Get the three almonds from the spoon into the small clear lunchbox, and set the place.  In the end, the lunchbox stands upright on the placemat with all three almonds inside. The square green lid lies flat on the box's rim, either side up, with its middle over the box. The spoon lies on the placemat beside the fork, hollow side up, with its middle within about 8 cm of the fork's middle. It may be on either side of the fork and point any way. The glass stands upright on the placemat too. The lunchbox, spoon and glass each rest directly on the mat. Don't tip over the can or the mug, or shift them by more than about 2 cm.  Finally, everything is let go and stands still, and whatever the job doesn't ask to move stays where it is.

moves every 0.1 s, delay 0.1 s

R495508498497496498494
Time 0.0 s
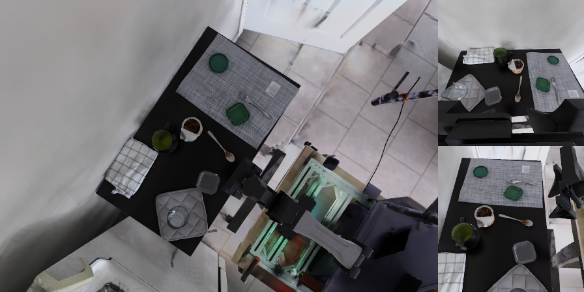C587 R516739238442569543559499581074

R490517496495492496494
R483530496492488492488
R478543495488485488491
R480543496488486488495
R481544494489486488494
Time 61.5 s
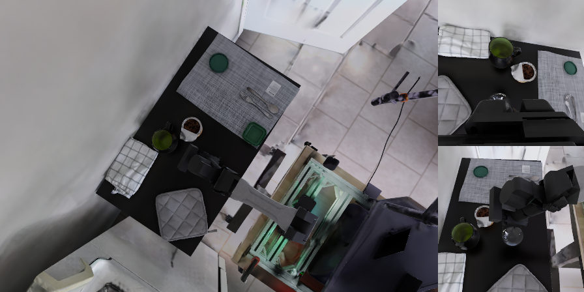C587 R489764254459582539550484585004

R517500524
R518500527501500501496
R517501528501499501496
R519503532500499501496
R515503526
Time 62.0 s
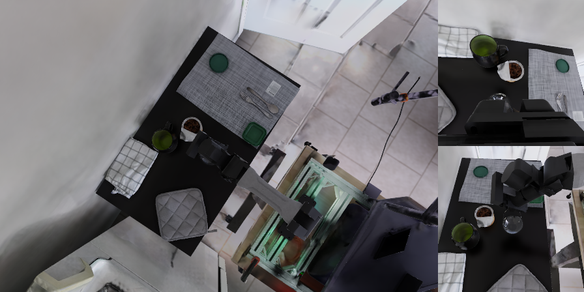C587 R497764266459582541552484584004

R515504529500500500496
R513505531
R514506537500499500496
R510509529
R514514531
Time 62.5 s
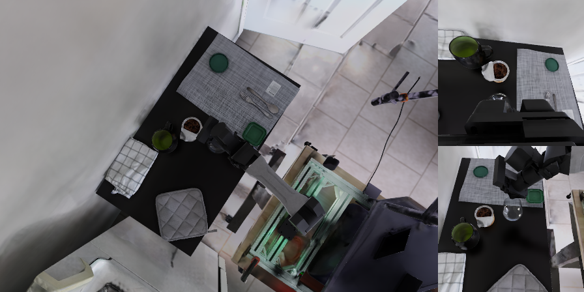C587 R505763279460580544556484581004

R514516531498499498496
R515516536
R512514528
R516515528498500498496
R515516529497500498496
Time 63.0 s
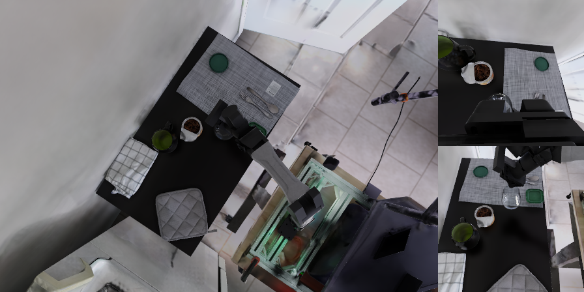C587 R512764291461580546558483579004

R516518534497500498496
R514519525496499498496
R516522521496499497496
R513523517496499498496
R509523517496499498496
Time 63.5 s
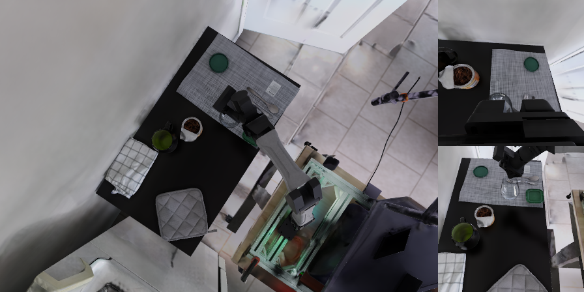C587 R517766303462579548561482578004

R507522515496499499496
R507520514497499499496
R505520508497499498496
R503521504497499498496
R501522502497499498496
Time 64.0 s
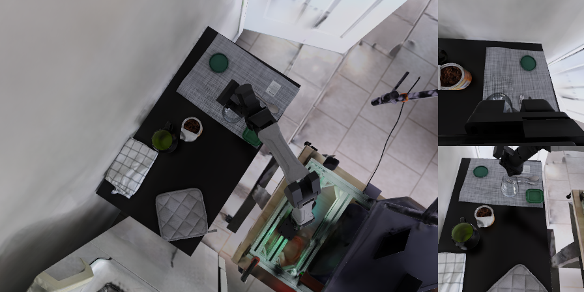C587 R520769307462580547561483577004

R500524502497499499496
R501526502496499498496
R501528501496499498496
R502528501496499498496
R502524501497499499496
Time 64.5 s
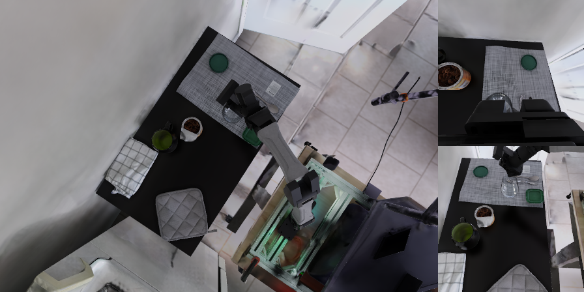C587 R520770307463580547561483577004

R502522501497499499496
R502522500497499499496
R502523499496499498496
R503523499496499498496
R503522498496499498496
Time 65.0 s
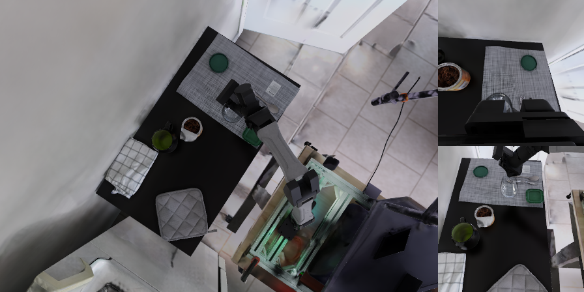C587 R520772308462580547561484577004

R503516498497500499496
R501508499
R500504498
R500504497
R500504497
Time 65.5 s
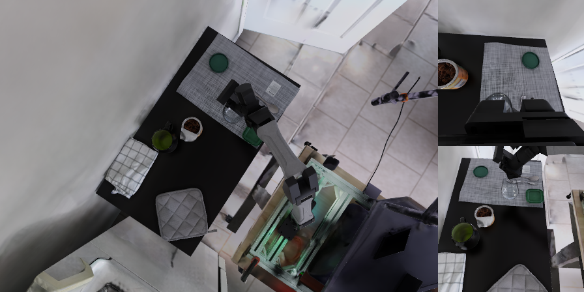C587 R520775308462581546561484578004

R500504497
R500504497
R501504497
R501504497
R501504498
R502504497
R502504498
R502504498499500499527
R502503497499500499527
R501503497499500499524
R500496502
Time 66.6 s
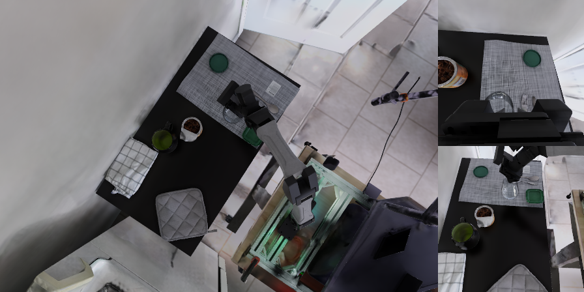C587 R521778307463582544561485578032

R499492503
R499492503
R499492503
R501485499499500499500
R504478495497500498500
R505461494
R508452492498500499500
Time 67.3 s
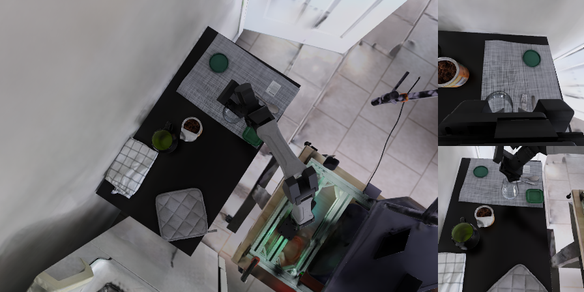C587 R521772307463582544561486578032

R515452486499499499514
R522455482501499500514
R525461479501500500513
R524461482
R516470486
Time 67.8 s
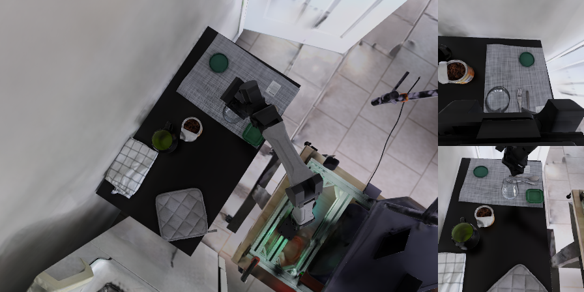C587 R526759305465582544562485577052

R509481489
R505490489
R504493490
R504492490
R504492491
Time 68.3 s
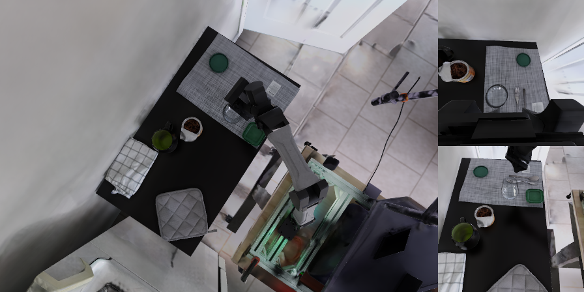C587 R527757304464582545562485577052

R503490493
R502489496
R501491499
R501496500
hold
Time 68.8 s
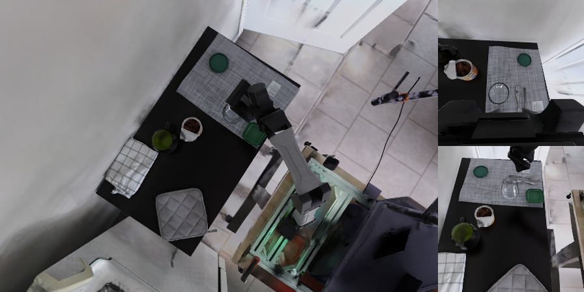C587 R528754302463581545561484578052

R500504501
R500503501
R500503501
R500503501
R500503501
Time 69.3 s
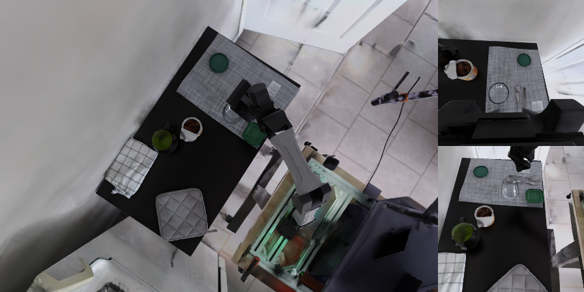C587 R528754302463581545561485578052

R499503501
R499503501
R499503501
R499503501
R500503501
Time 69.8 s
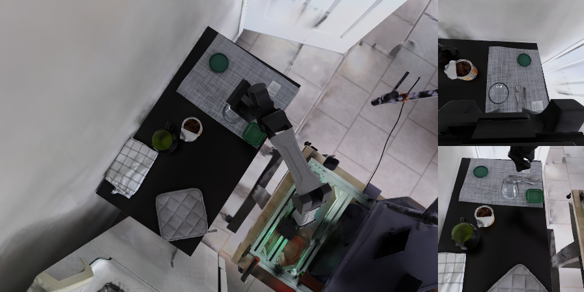C587 R528754302463581545561485578052

R500503501
R499502501
R499502501
R500502501
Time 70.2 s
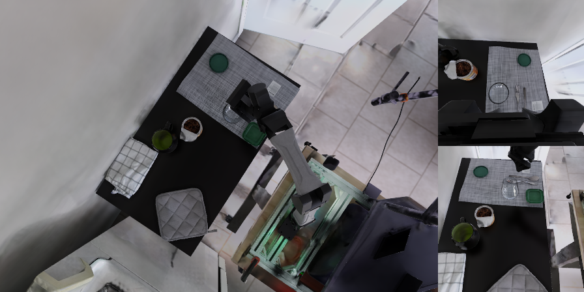C587 R528754302463581545561485578052

R500502501
R499502501
R500502501
R499502501
R500502501
done
